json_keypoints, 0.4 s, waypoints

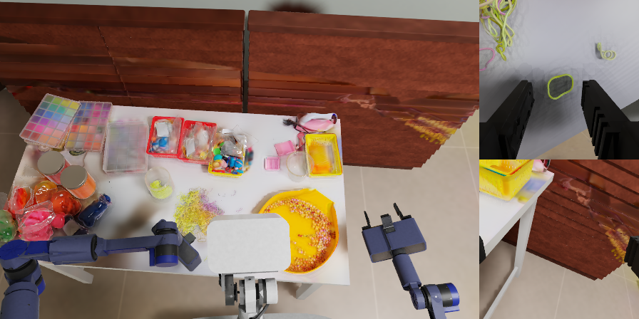R 434 -425 99, 92 1 -38, 14 -94 31, 82. L 348 182 30, 0 0 -100, -71 -70 0, 28. Camera 79 13 1216, 44 -1 -90, -4 -100 0
{"right": {"points": [323.2, -425.5, 144.7, 427.2, -376.9, 82.8, 441.0, -472.8, 114.8]}, "left": {"points": [348.0, 182.1, 150.5, 330.8, 165.5, 30.4, 365.1, 199.3, 30.5]}}

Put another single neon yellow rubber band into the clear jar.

{"right": {"points": [323.2, -425.7, 144.6, 427.2, -377.0, 82.9, 441.0, -472.9, 114.7]}, "left": {"points": [348.3, 182.3, 144.5, 330.5, 165.5, 24.4, 365.4, 199.9, 24.5]}}
